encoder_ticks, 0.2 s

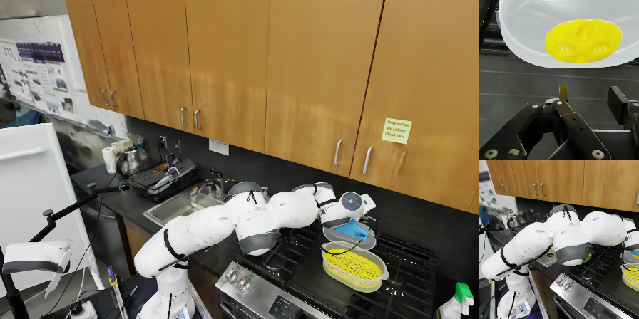R joints 120 -51 -127 -91 -4 159 -53, 806 -195 373, 67 30 -68, -41 91 0, 47. Camera -210 -722 1145, 52 74 -42, 82 -58 0
3417,1468,603,1014,2006,3857,1450,47

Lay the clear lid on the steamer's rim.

3465,1443,578,1067,1992,3829,1459,46
